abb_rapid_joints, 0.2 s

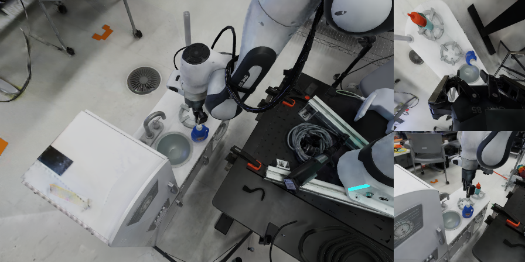R joints -5 45 9 -119 -26 163 -32, 554 70 198, 3 -1 -100, -85 52 -3, 63. Camera 296 435 1062, 22 -33 -92, -83 -56 0
MoveAbsJ [-4.6,44.6,8.6,-119.2,-25.7,163.5,-32.3], vmax, fine, tool0;
g_MoveTo 62.6;

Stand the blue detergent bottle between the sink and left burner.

MoveAbsJ [-6.6,42.3,10.9,-121.1,-24.6,160.9,-34.0], vmax, fine, tool0;
g_MoveTo 62.4;
